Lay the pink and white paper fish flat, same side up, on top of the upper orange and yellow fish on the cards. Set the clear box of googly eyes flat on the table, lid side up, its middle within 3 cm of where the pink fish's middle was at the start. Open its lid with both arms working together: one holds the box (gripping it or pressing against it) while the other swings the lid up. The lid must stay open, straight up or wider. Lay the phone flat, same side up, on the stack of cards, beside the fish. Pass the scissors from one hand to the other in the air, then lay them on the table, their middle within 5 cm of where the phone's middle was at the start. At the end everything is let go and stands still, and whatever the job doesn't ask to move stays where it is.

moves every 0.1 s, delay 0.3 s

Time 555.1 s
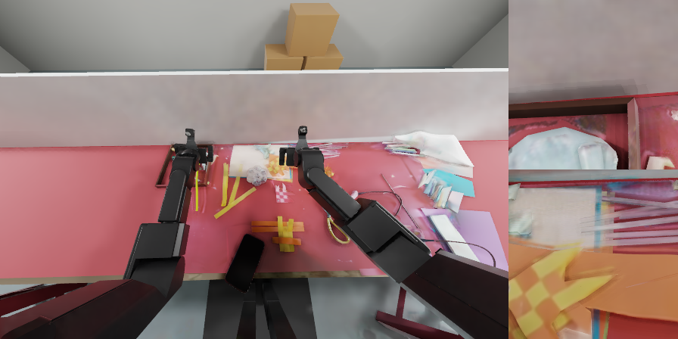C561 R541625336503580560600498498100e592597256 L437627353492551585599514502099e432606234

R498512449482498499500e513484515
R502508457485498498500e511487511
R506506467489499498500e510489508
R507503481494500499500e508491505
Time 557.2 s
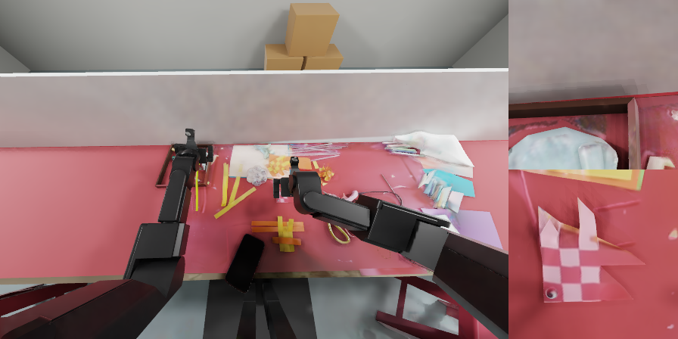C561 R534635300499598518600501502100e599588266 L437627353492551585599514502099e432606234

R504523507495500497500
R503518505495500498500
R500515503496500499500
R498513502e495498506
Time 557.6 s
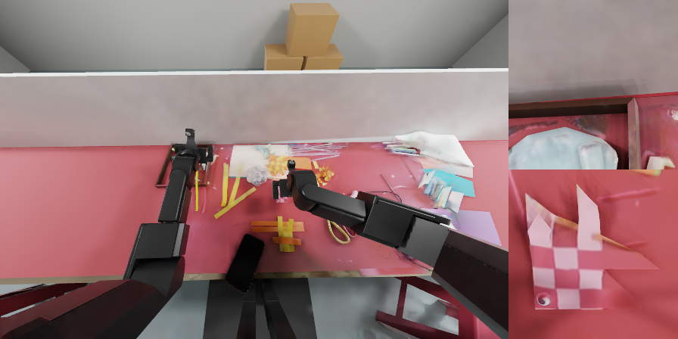C561 R535643302499600509600501502100e599588267 L437627353492551585599514502099e432606234

R495511502e495498508
R496508503499499499500
R497508501
R495507501
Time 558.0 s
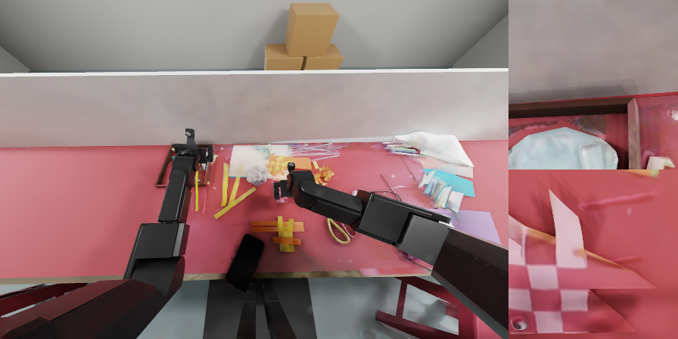C561 R537648302500600505600500502100e599587268 L437627353492551585599514502099e432606234

R493507500
R492508499
R491507497
R491504498e494501503
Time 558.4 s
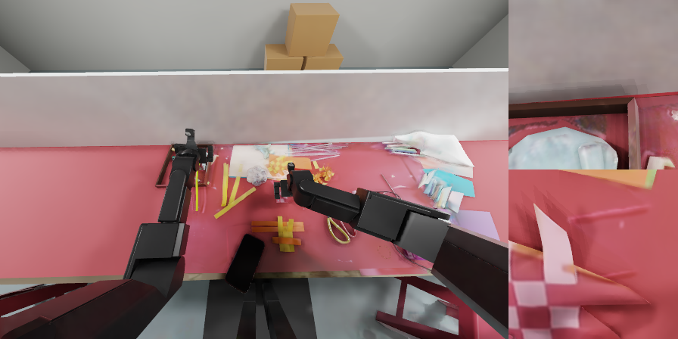C561 R538651303502600504600498502100e599587270 L437627353492551585599514502099e432606234

R491502497e495500503
R492501498
R493499501
R493499502
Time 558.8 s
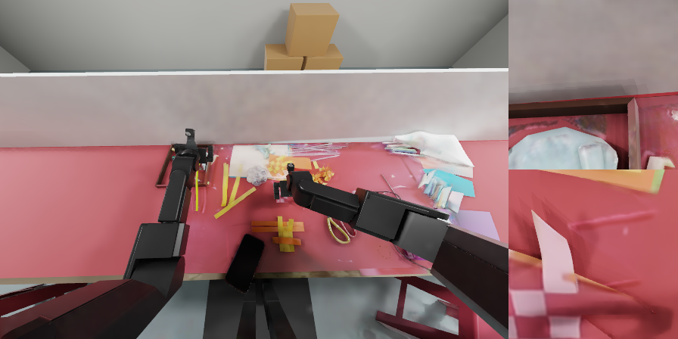C561 R538652303502600503600498502100e599587270 L437627353492551585599514502099e432606234

R493500501
R495500501
R498499501
hold
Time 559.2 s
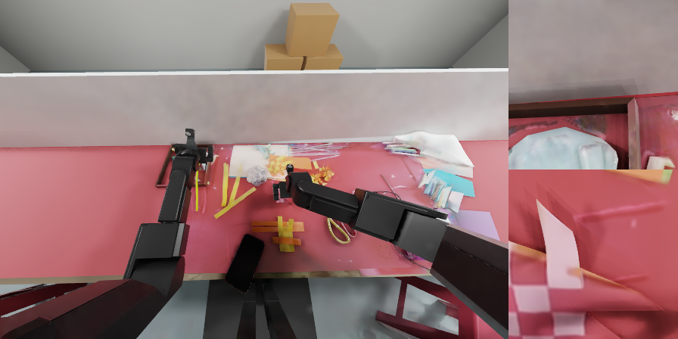C561 R537653302501600503600499502100e598587270 L437627353492551585599514502099e432606234

hold
hold
R500501500
hold
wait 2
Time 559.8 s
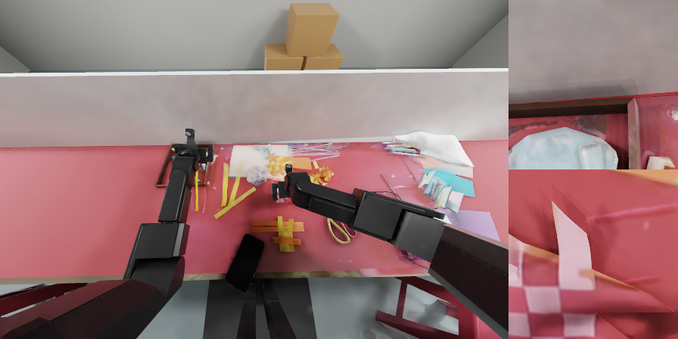C561 R536653302501600503600499503100e597587270 L437627353492551585599514502099e432606234

R499507499
R500508498
R501507498
R501506497
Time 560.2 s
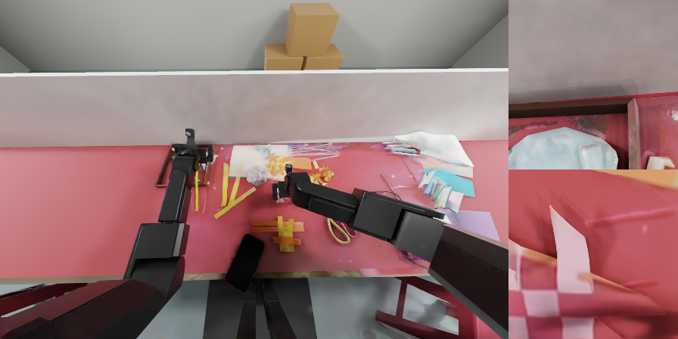C561 R536653303501600504600499503100e597587270 L437627353492551585599514502099e432606234

R502506496
R501505496
R502504496498501500495
R502504496498501500495
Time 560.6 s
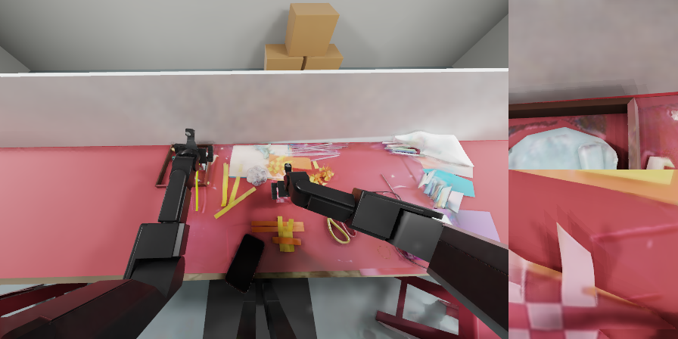C561 R536654304501600505600499504099e597587270 L437627353492551585599514502099e432606234

R502503496499501499492
R504503496499501499492
R504503496499501499492
R504503496499501499492
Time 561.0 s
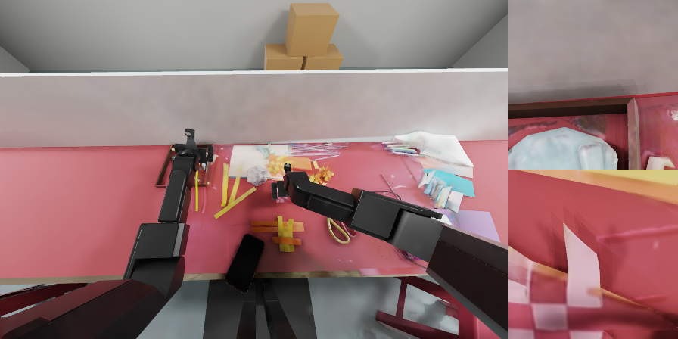C561 R535654304500600504600500504094e597588270 L437627353492551585599514502099e432606234

R504503496499501499495
R504503496499501499495
R504503496499501499506
R504503496
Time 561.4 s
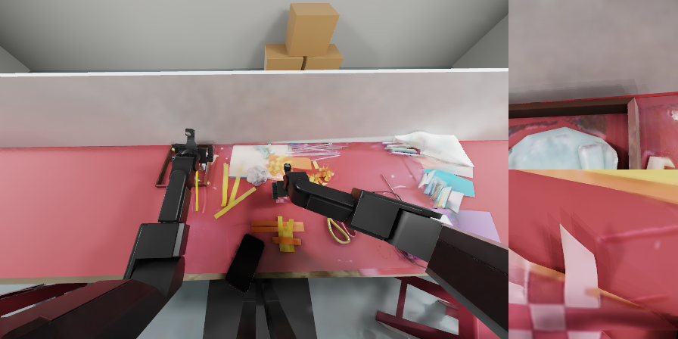C561 R535654304500600504600500503088e596588270 L437627353492551585599514502099e432606234

R504503496
R504503496
R500500500500500500500
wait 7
R500495499
R500490499
R499480507
R499474513
R500473531503499501500
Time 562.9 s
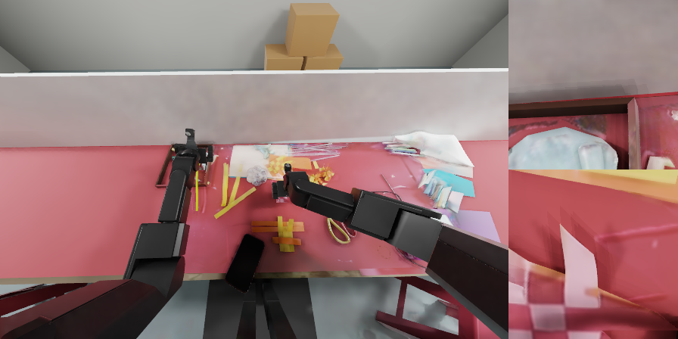C561 R535654304500600504600499502088e596587271 L437627353492551585599514502099e432606234

R502479539503499500500
R504487534e499480524
R504491536e497481524
R502491539
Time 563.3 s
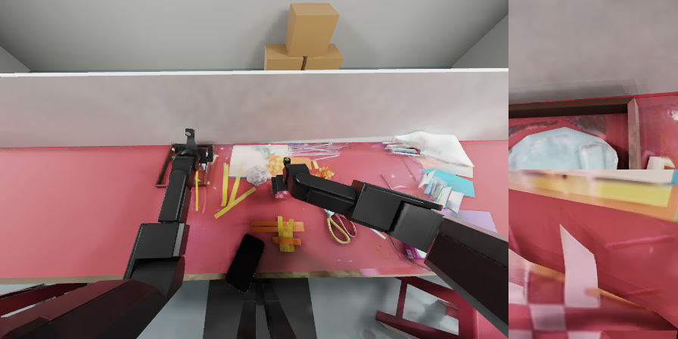C561 R534647309500600503600500504088e596584276 L437627353492551585599514502099e432606234

R500493541
R498494527
R499494529
R500496531
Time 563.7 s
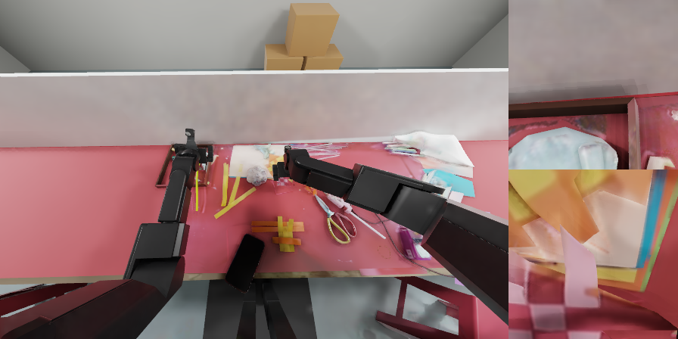C561 R535645322501600503600499504088e595578283 L437627353492551585599514502099e432606234

R500495537e488484520
R500497533e489486518
R502502526
R501507516
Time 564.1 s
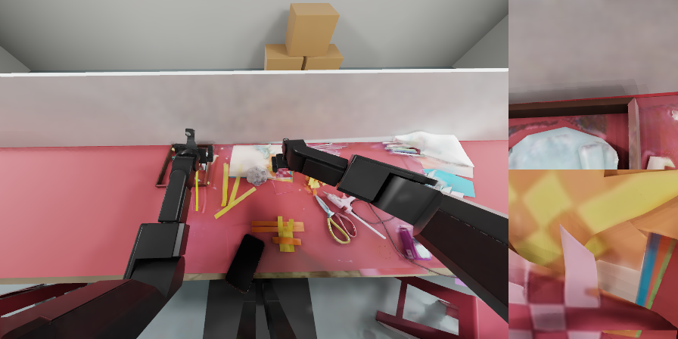C561 R535644332500600503600500504088e591576288 L437627353492551585599514502099e432606234

R499505512
R499503510
R498501509
R497501508
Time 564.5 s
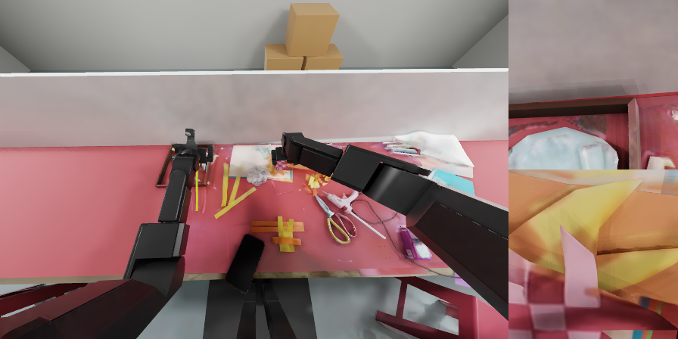C561 R536647340501600504600499503088e588573292 L437627353492551585599514502099e432606234

R497502507
R497501506
R497500504
R497501503
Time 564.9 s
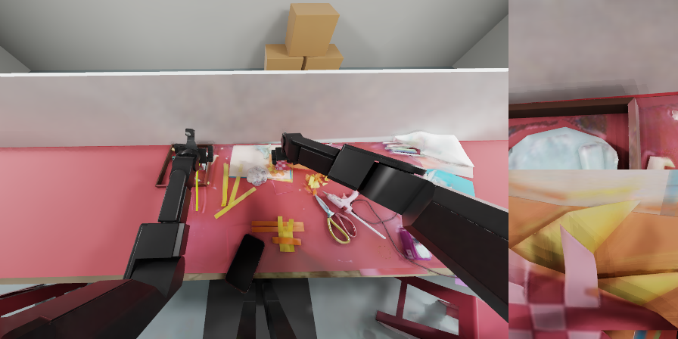C561 R536649342502600504600498503088e586574292 L437627353492551585599514502099e432606234

R496500502
R496498501
R495497501
R495497501
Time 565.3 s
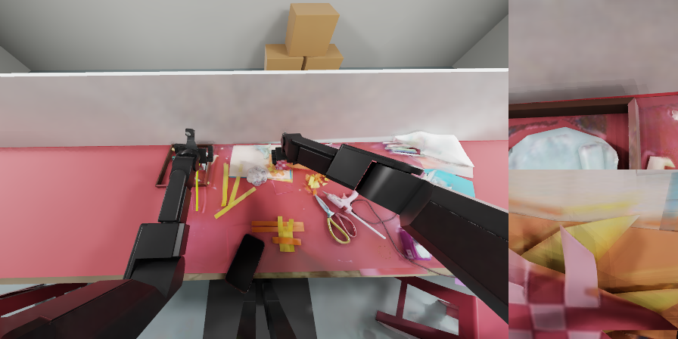C561 R537651344502600504600498503088e585574293 L437627353492551585599514502099e432606234

R495496501
R495496501
R497497500
R497498500
R499498500
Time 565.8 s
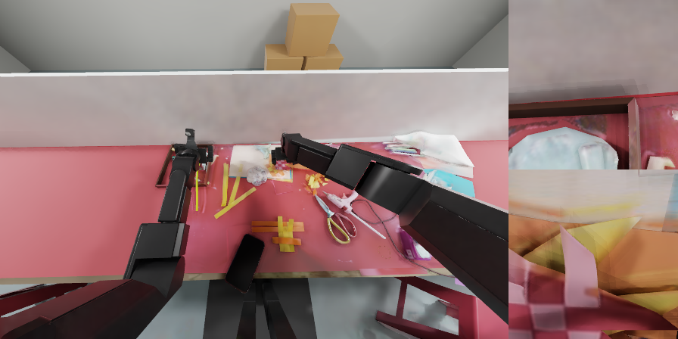C561 R536651344502600504600498503088e584574293 L437627353492551585599514502099e432606234

R499498500
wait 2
R499499500500500500514 L503499495499503500492
R500499501500500500513 L507499491499506501492
R500498501500500500510 L511499483498511502487
R500496501 L516499474496516502492
R500488501 L519498469496519503487
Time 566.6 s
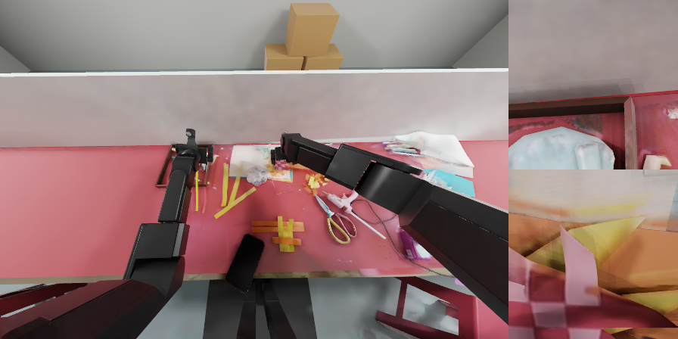C561 R536651344501600504600499503095e584574293 L438627352494552585599513499094e431606234

R500480502 L520496469497519503491
R502475504502496501500 L521495469497520503486
R504475503503494501500 L522496469496520503491
R511484501504490502500 L521496469496520504487
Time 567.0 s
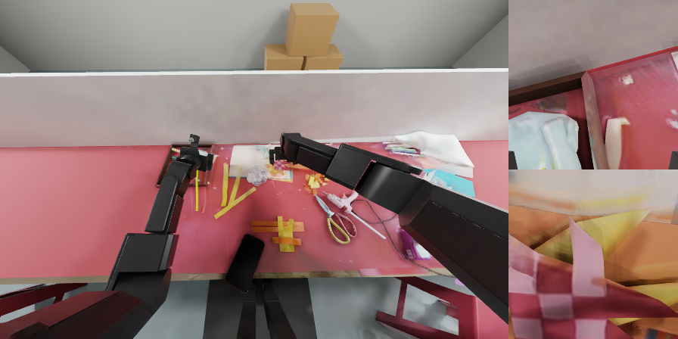C561 R534649343500600503600500503100e585573293 L445628343511556582596514477077e424604228

R510492500504485503500 L521496469496520503492
R509498498504484503500 L522497468496520503487
R508500497504484504500 L521498468496520503491
R507500496504484504500 L523498468496520502487
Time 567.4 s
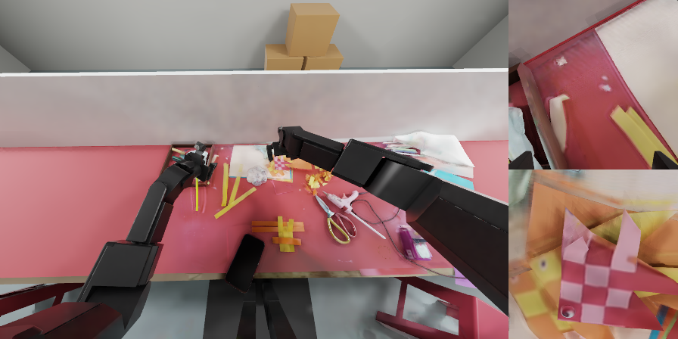C561 R530641343494600506599505516100e588571294 L455627332532562572585515450060e415600224

R509502495503484504500 L522498469496520503492
R509503495503484504500 L522498468496520503487
R510502496504484503500 L522497470497520503491
R511502497504484503500 L522496470497520503486
